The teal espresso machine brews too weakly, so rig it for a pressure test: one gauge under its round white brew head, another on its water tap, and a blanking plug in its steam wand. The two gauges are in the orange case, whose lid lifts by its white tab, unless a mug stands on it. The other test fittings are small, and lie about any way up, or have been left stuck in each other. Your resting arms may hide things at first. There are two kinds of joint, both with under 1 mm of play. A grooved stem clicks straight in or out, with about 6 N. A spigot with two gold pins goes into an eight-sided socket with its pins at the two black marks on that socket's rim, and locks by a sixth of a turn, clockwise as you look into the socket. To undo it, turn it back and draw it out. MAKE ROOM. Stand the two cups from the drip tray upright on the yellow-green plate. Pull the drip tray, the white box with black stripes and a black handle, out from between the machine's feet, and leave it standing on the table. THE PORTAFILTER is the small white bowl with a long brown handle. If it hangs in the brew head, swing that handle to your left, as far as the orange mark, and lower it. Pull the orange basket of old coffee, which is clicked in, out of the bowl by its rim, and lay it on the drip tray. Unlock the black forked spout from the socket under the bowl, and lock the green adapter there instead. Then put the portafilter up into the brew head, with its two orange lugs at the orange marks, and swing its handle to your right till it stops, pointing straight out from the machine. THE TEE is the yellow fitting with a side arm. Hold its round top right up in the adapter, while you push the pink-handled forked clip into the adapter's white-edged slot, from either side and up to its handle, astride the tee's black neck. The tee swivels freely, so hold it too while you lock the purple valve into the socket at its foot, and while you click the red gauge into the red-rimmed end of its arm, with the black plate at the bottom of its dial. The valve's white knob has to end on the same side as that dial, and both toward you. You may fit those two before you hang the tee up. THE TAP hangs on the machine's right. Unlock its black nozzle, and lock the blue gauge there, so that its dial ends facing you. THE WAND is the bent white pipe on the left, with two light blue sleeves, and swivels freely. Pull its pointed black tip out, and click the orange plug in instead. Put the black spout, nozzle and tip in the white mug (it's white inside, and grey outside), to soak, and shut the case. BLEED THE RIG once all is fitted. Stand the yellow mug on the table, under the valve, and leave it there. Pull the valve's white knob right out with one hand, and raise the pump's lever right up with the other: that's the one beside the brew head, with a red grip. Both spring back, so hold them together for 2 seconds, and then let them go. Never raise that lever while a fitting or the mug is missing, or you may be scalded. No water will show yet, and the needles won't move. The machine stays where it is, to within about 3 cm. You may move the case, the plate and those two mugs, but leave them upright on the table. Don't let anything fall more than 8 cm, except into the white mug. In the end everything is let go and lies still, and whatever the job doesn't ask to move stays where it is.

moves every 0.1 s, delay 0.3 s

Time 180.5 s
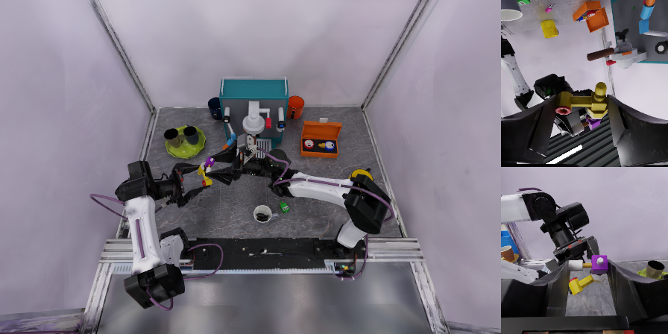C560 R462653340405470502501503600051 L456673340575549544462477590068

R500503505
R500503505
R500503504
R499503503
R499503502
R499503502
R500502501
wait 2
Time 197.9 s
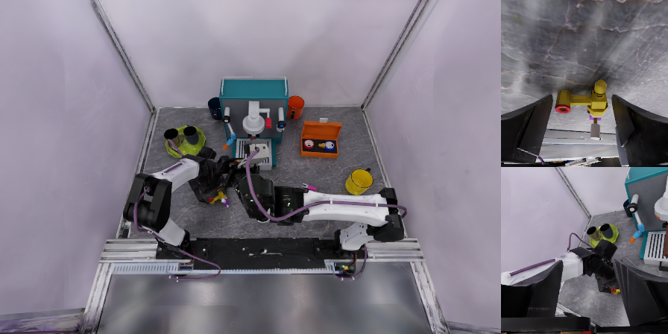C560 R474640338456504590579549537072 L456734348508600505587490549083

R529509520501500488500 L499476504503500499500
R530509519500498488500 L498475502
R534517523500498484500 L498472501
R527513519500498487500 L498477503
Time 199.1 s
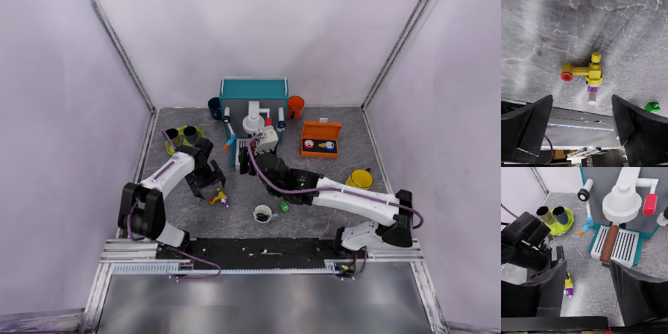C560 R495661357462525589592516535063 L455718347508600505587491548083

R526510515497496490500 L498482501
R526511515497494490500 L498491499
R531516519496494489500 L498494500
R527510516497496491500 L499494502
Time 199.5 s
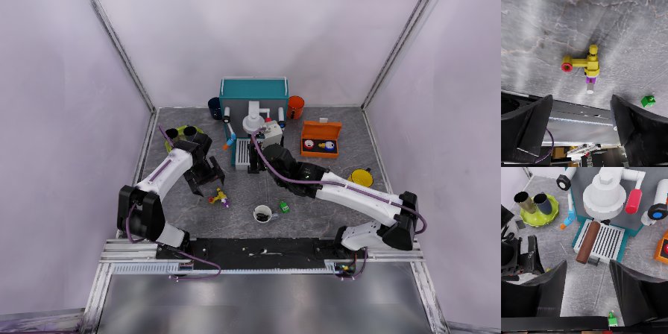C560 R503668363465534587593506536063 L455712348508600505587490548083

R525510514497495492500 L499494503
R524510515496493492500 L499494504
R530515519495493491500 L500495504
R525511516497495493500 L500497503
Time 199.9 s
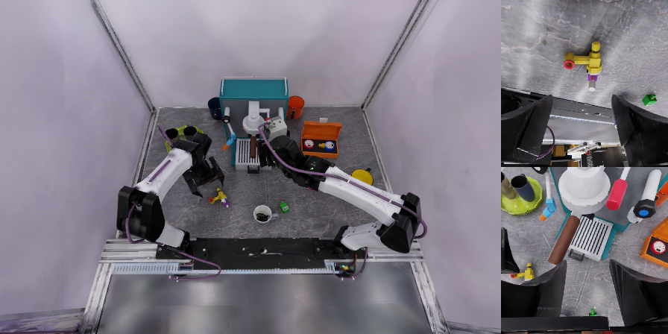C560 R511674369467543584593498537063 L455712347508600503587491548083

R523514514496494493500
R522516515495492493500
R527520520494492492500
R523517518495494493500
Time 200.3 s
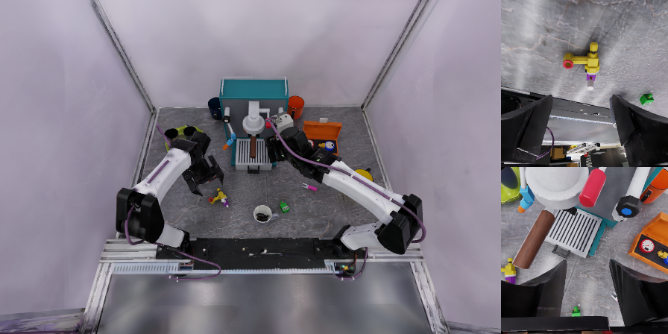C560 R520678375468550581592494540063 L455710347509599505587490549083

R520519516495493494500
R520519516495492495500
R525521521494491496500
R522516518496494496500
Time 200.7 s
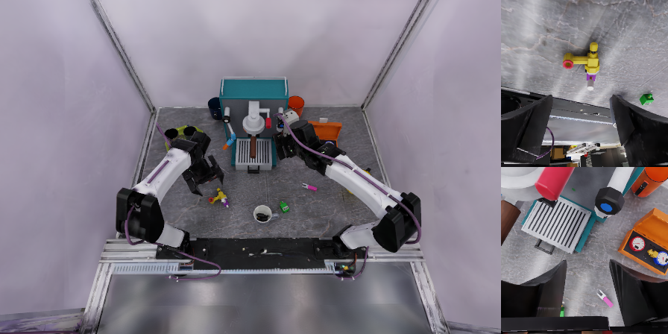C560 R528684380470557576590491543063 L455710347509599505587490549083

R520517517496492497500
R519515517496491498500
R523517521496490499500
R520512519497493499500
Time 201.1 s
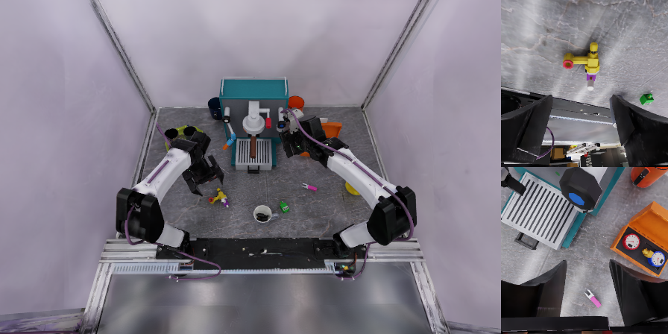C560 R536691385470564570588490547063 L455710347509599505587490549083

R518510519498492500500
R517507521500491501500
R521508526500490502500
R519503524501493502500
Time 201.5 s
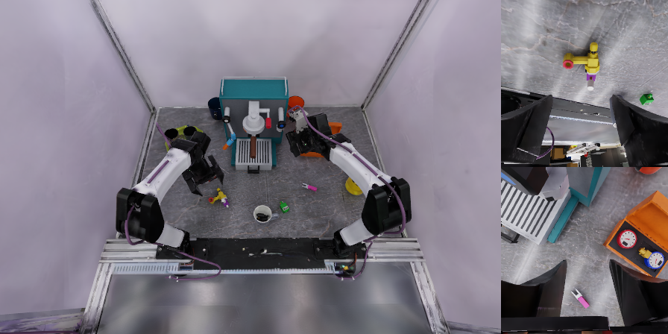C560 R544700390469571563586492551063 L455710347509599505587490549083

R518504524502492503500
R516504524503491503500
R518505527503490504500
R517503525503492503500
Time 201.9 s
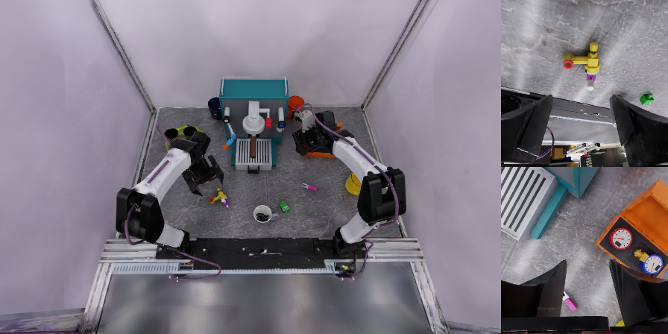C560 R552707394466575557584496555063 L455710347509599505587490549083

R514501523504492504500
R509497521506492504500
R508495520506492504500
R507495520506493504500
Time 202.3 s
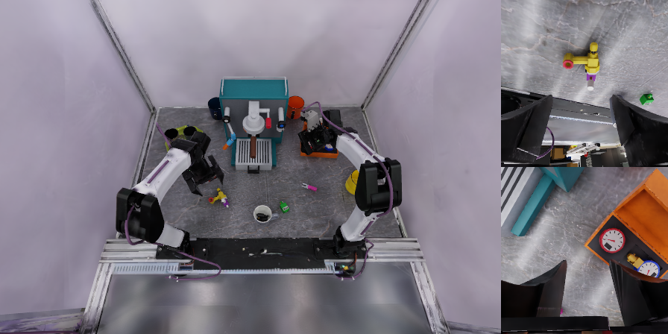C560 R559714399462576552581500559063 L455710347509599505587490549083

R508493520507495503500
R506491519507495503500
R504490518507495503500
R504490519507496503500
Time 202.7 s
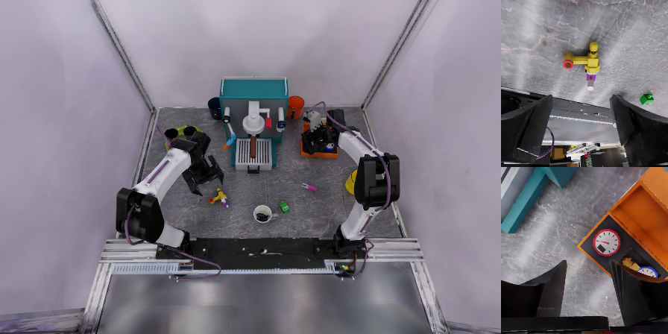C560 R561717401459576550578502562063 L455710347509599505587490549083

R505491518507496503500
R505491517507496503500
R504489517507497503500
R502486516507497503500
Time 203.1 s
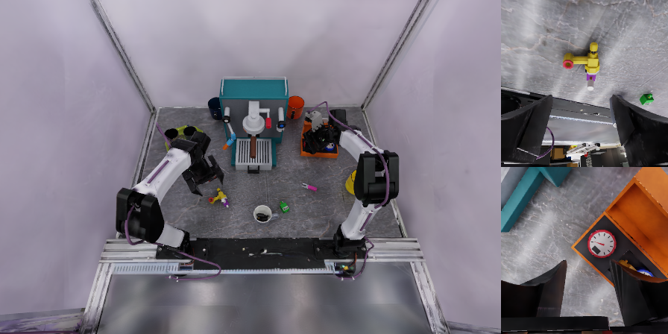C560 R563719402457576549577503564063 L455710347509599505587490549083

R500484515507497502500
R500484515507497502500
R500485513507498502500
R500487512506498502500
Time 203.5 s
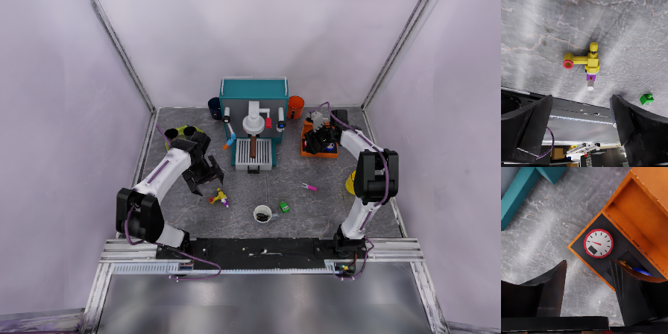C560 R564720403456576548577504564063 L455710347509599505587490549083

R500489510506498502500
R500491508504499501500
R500495505503499501500
R500498502
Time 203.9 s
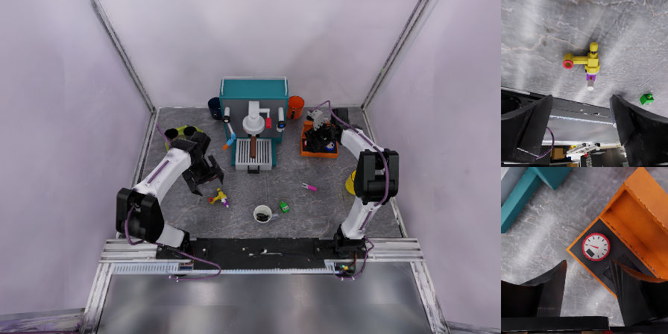C560 R564718405454574550576503565063 L455710347509599505587490549083

hold
hold
hold
hold
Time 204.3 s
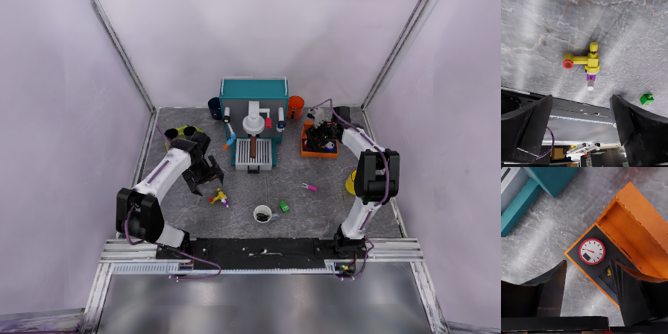C560 R564716407453571552575501566063 L455710347509599505587490549083

R500502499
R500502499
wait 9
R501508502500502500500
R501514504500503500500
R502518506500504500500
R502520504499505501500
R501516504499504500500
R500512504500504500500
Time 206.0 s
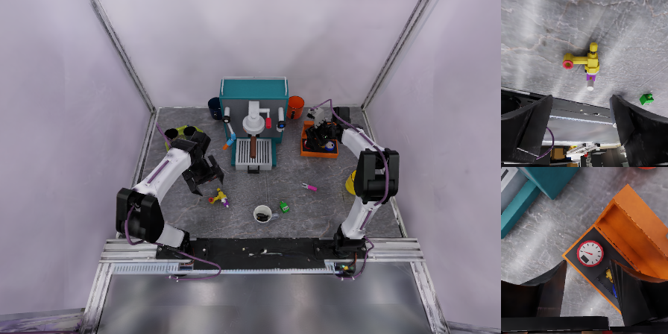C560 R564717408453571553575501566063 L455710347509599506587490549083

R499510504500503500500
R499511503500503500500
R499513502
R499512500
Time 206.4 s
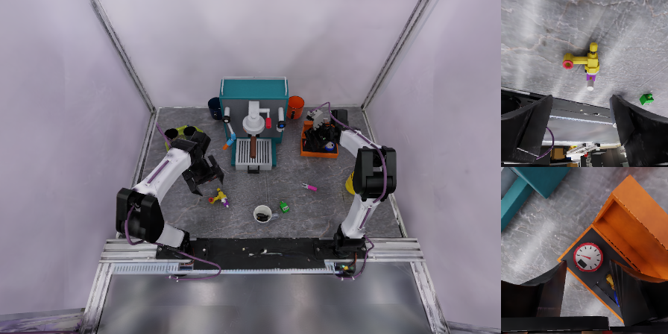C560 R564722409453571554576501565063 L455710347509599506587490549083

R499509499
R499505499
R498504498
R498504498
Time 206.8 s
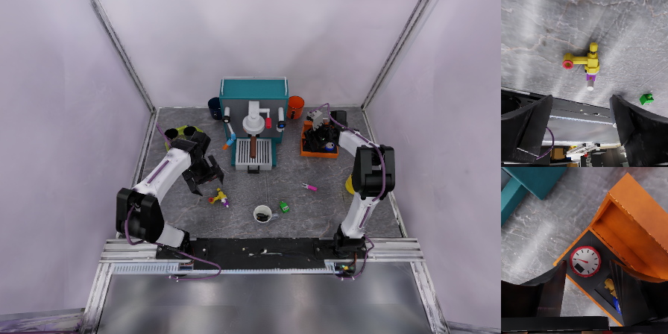C560 R564724411454570554577501564063 L455710348509599506587490549083

R498504497
R498503498
R498501499
hold
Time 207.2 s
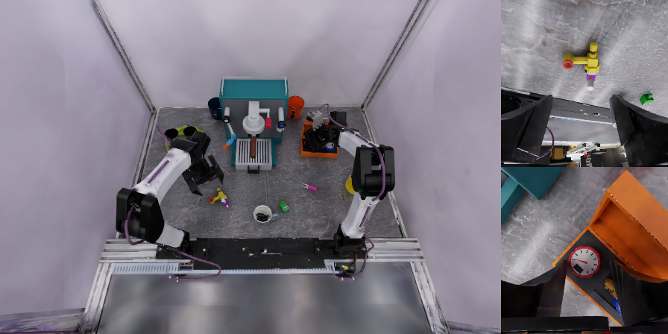C560 R564725411455570555578501563063 L455710348509599506587490549083

hold
hold
R500499500500500500460
R500499500500500500460
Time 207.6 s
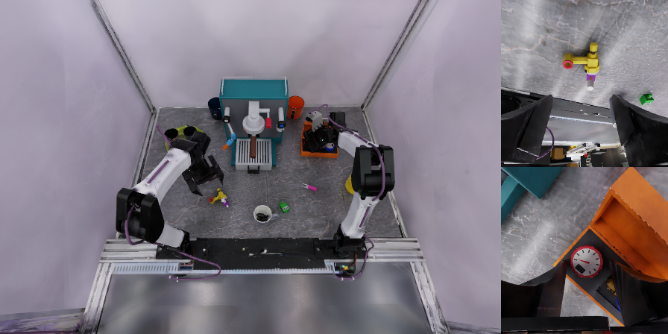C560 R564725410455571555578501562063 L455710348509599506587490549083

R500500500500500500460
R500500500500500500460
R500500500500500500460
R500500500500500500460
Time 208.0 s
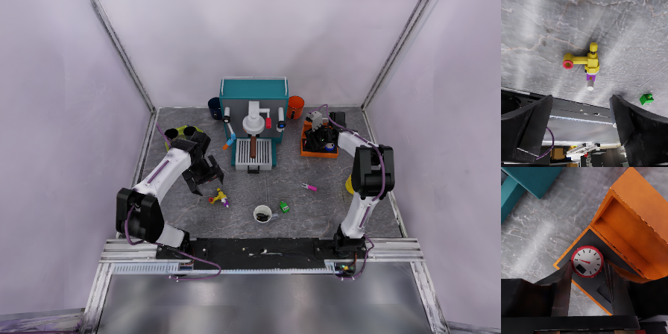C560 R564725410455571555578501562045 L455710348509599506587490549083

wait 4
R500485500
R500470500
R500465500
R495457490500498500490 L500500501500499499500
R490454478501497499490 L499500503499498499500
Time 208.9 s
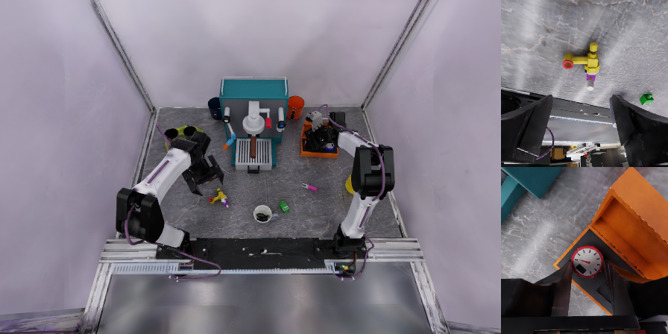C560 R564725410455571554578502562045 L455710348509599506587490549083

R487453472501496499490 L498500504499497498500
R482455464501495499490 L499500506498496497500
R480466457500494499490 L500500507498496496500
R480476452498494499490 L501499508498496495500
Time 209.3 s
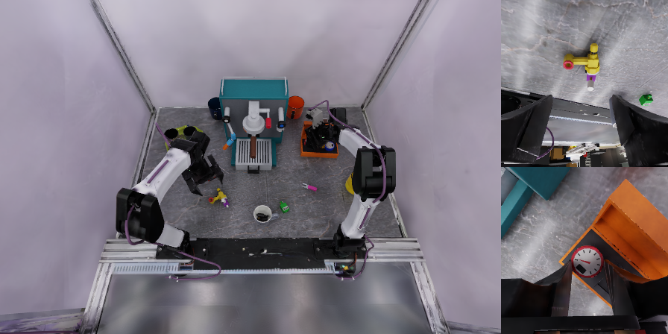C560 R563719408455572553578502563045 L454710348509599505586490550083

R485484461497496499490 L502497507499497495500
R484483464498496499490 L502496508500497495500
R483484465499496499490 L502496509500497494500
R479485458499496499490 L501497510499497494500
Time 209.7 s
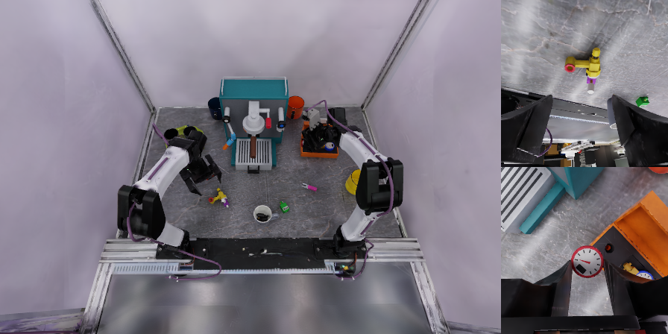C560 R556709398452572551573501568045 L453711349510599503584490554083

R482484465499496499490 L502498508499498495500
R481484467500497499490 L502497508499498495500
R481486467500497499490 L502497508499498494500
R477490461499496498490 L501496510499497493500
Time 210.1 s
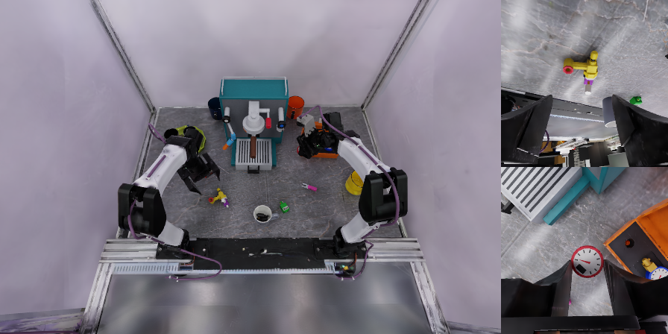C560 R549707388450573547569501572045 L452711351513599502581488558083

R482490467499497499490 L501497508499497494500
R481488470500497499490 L502497508499497494500
R480490470499497498490 L502496509499497494500
R475493464498496498490 L502496511499496493500
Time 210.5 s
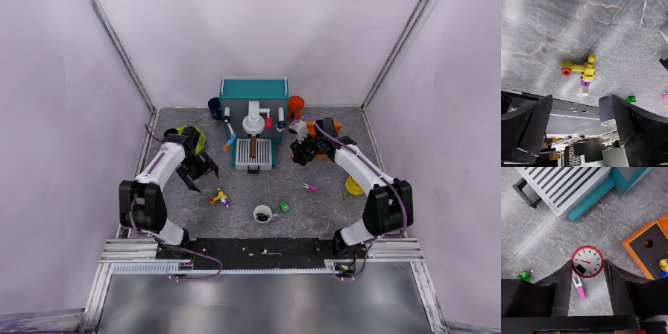C560 R541704378448574544565500576045 L451712353517599501578486561083

R480493470499497498490 L502497509499497494500
R481493471499498498490 L502497508499497494500
R480493473500498498490 L502496508498497493500
R474494469500496498490 L501496511498496493500
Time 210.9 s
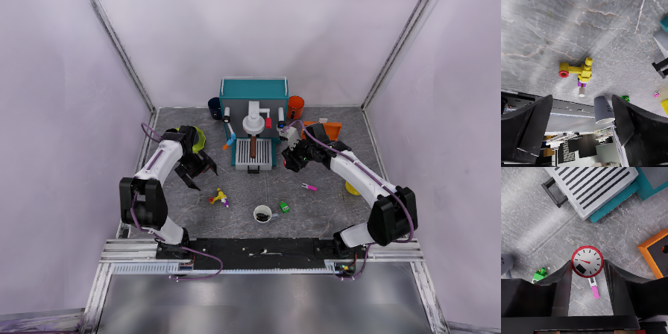C560 R533702370446574540559499580045 L450712355521598500575484564083

R480494474500497499490 L501496509498497494500
R480494477500498499490 L502497507498497494500
R478494479500498498490 L502496507498496493500
R471493475501496498490 L501496508497495492500
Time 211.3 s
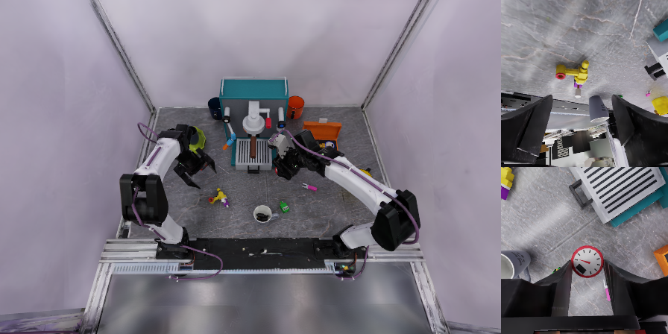C560 R523701361445575536554499584045 L449712358524597500571482568083

R476493480501497499490 L501496507498496493500
R474492486501498499490 L502496507497496493500
R470491491501499499490 L502495507497496492500
R461490488502497499490 L501495509497495492500
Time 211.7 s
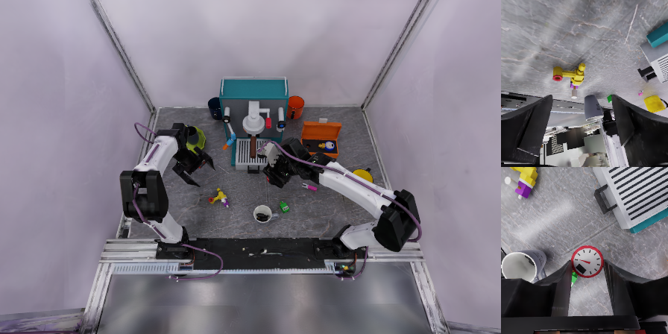C560 R515701353444576532548498588045 L448712361528596499567481571083

R468490491502497500490 L502496506497495493500
R469490493502497500490 L503496504496496493500
R466490497503498501490 L503495505496496492500
R457490496503496501490 L502495508496494491500
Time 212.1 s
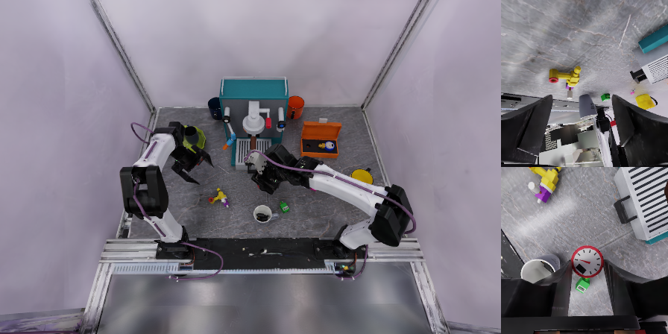C560 R505702347444578528542497591045 L446713364533595500563479575083

R464491495502497501490 L502495505496495492500
R464492499503497502490 L503495503496495493500
R462492502503498502490 L503494504496495493500
R454492502504496503490 L503494505495494492500
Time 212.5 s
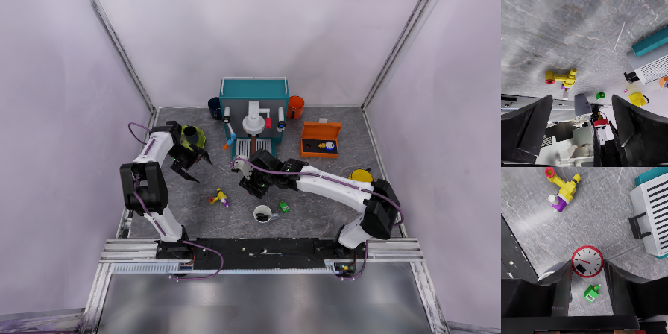C560 R494703343444579525537497593045 L445713366537593500559477577083

R461492502503497503490 L503494503495495493500
R461494503503497503490 L503495502495495493500
R460494506504498503490 L504494502495495493500
R451494507504497504490 L503494503495495492500
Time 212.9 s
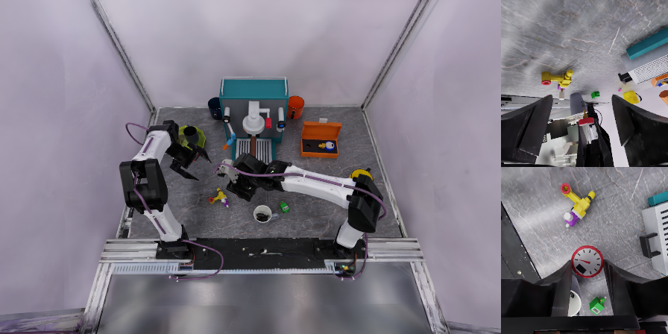C560 R482705341444580521531496595045 L444713369541591500555475580083

R461496505503497503490 L503494502495495493500
R462498505503497503490 L504494501495496493500
R461498507503497503490 L504494501495496493500
R456496508504497504490 L504493502495495493500
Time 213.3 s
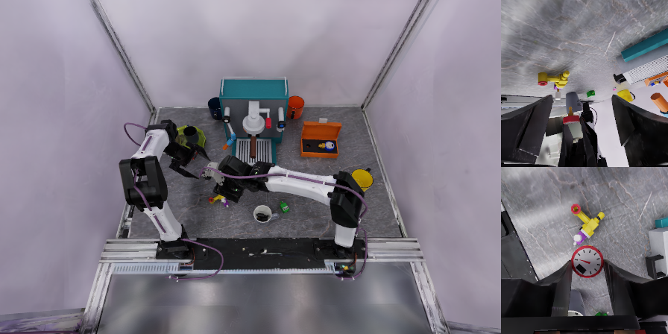C560 R472707341443580520528495596045 L443713371543590501552475582083

R462498506503497503490 L504494501495495493500
R471502505503498502490 L504494500495496494500
R478501506503498502490 L505493499496497494500
R480499507503498502490 L505493499496497495500
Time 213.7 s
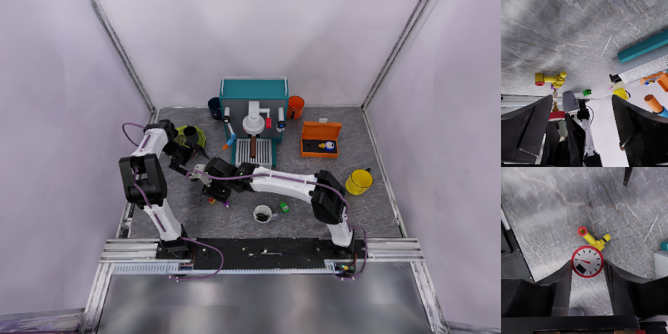C560 R460711342442579519525495597045 L443713373546589501548474584083

R482498507503498502490 L505494498496497495500
R485494506504498503490 L505494498496497495500
R489494505503499503490 L505494498496498495500
R492494505504499503490 L505494498496498496500
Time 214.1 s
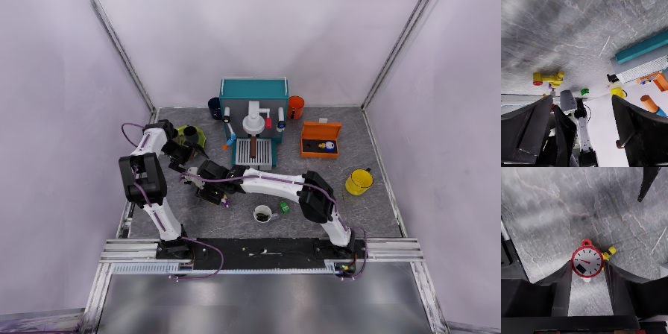C560 R454715342442580518523495597045 L442713373547588501547474585083

R493496505504499503490 L505495497497499496500
R494500505503499503490 L504496497498499497500
R495503505503499502490 L503498497
R497505504
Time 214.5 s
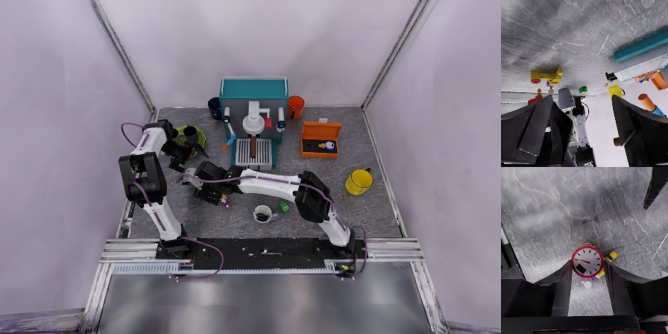C560 R453716342442579517523495597045 L443712374549587500545475586083

R498503504
R498501504
R498500503
R498500503
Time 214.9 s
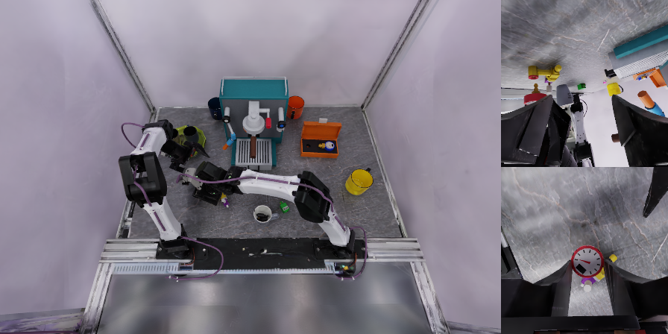C560 R452717343441578518523495597045 L444712373551586499543475586083

R498500503
R499501503
R500501502
hold
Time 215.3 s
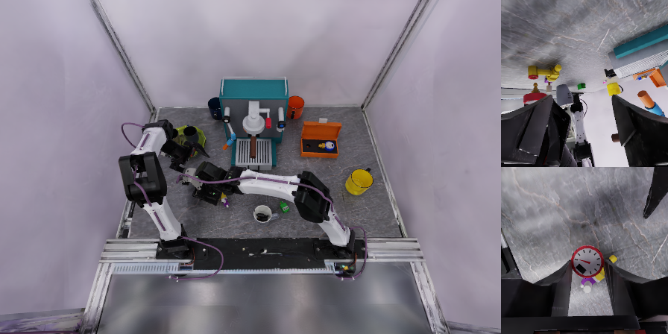C560 R452717343440578518523495597045 L444712373551586499543475587083

hold
hold
hold
hold
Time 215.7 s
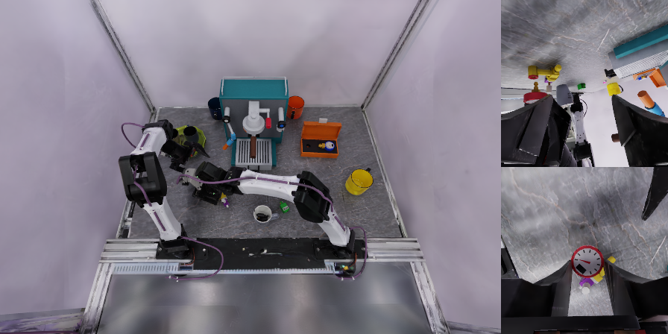C560 R451717343440578519522493597045 L444712373551586499543475587083

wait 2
R499500499499500503490
R498501498499501505490
R498500498499501505490
R496493499500501505490
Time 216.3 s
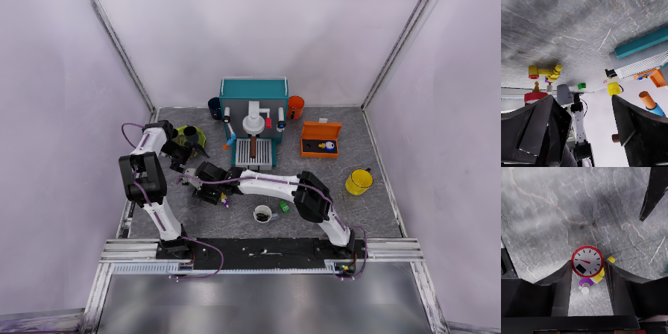C560 R451717344440578519522493597045 L444712373551586499543475587083

R499493500499501503490
R498492501500501504490
R498493501500501503490
R499492500499501503490
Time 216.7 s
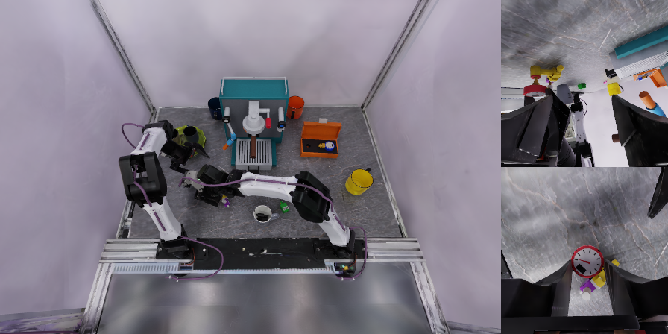C560 R452721343439577519522493597045 L444712373551586499543475587083

R498489501499501503490
R498489501499501503490
R498489501499501503490
R498489501499501503490
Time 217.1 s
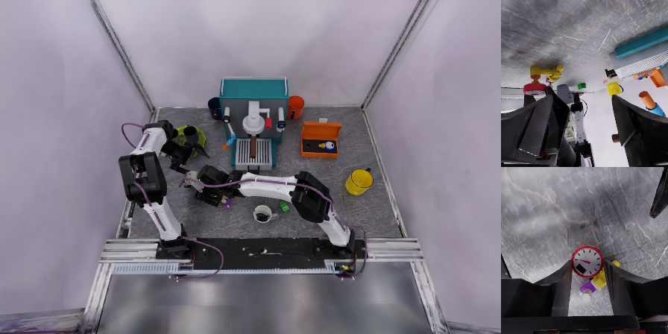C560 R452722343439577519522493597045 L444712373551586499543475587083

R498489501500501503490
R498489501500501503490
R498490501
R498490501
R499490501
R499491501
R499491501
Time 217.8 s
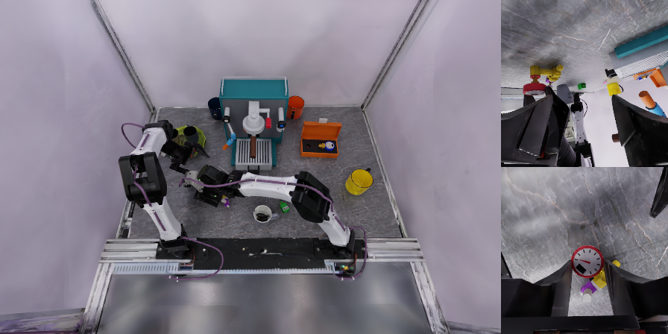C560 R451722343439577520523494597045 L444712373551586499543475587083

R499494500
hold
R500503499
R501504500
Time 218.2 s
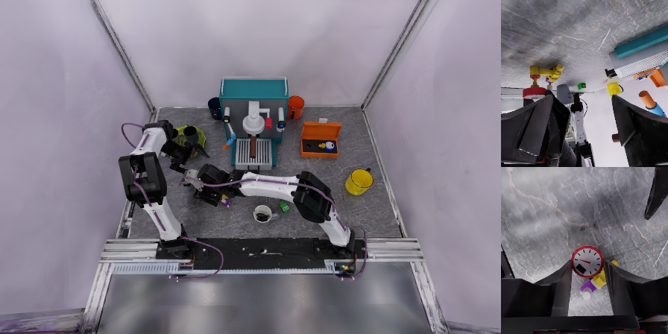C560 R451719343437575520523493597045 L444712373551586499543475587083

R501504500
R501503500
R501503499
R501503499
R501503500
R501503500
R501503500
R501503500
R501503500
R501503500
R501503500
R501503500
R500503500
R500503499
R500503499
R501503500
R501503500
R501503500
R500503500
R502503500
R503503500
R503503499
R501501499
hold
R499497501
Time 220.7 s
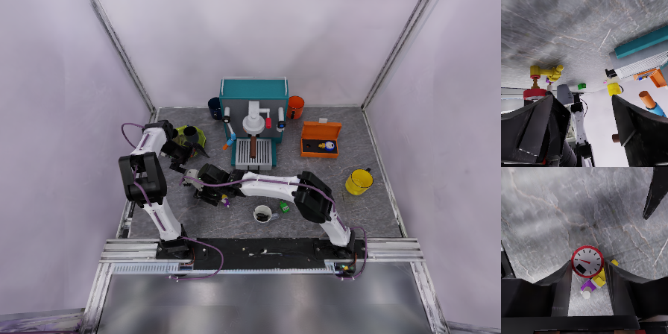C560 R451719343437575520523494597045 L444712373551586499543475587083

R499497501
R499497501
R499497500
R499497500
R499498500
R499498500
R499498500
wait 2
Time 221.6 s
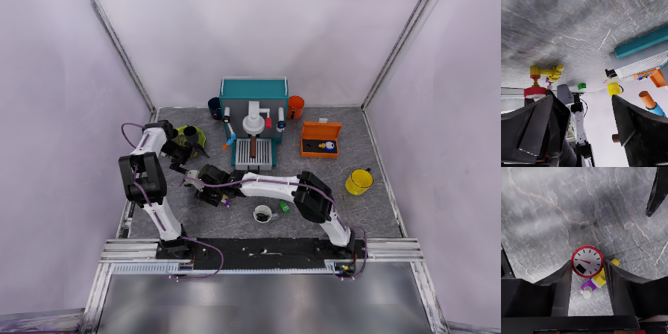C560 R452720343438576520523494597045 L444712373551586499543475587083

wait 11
R500501501
R500503501
R500504501
R499505501
R499503500
R499502500
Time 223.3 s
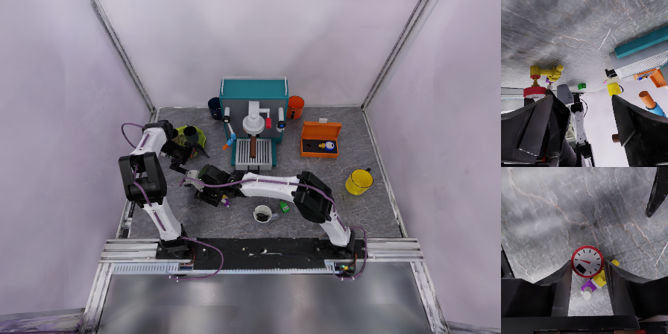C560 R452720343438576520523494597045 L444712373551586499543475587083

R499503500
R500502500
hold
hold
